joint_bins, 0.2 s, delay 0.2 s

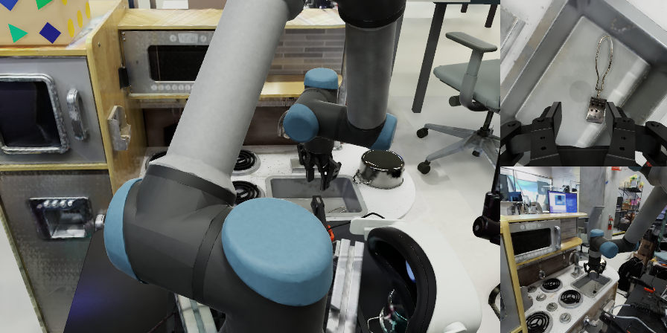R joints -207 -42 103 -156 -92 27, 613 -172 51, 5 -7 -100, -81 -58 0, 43. Camera -354 47 726, 84 -4 -55, -3 -100 1

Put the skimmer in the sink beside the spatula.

146 128 140 84 125 115 129
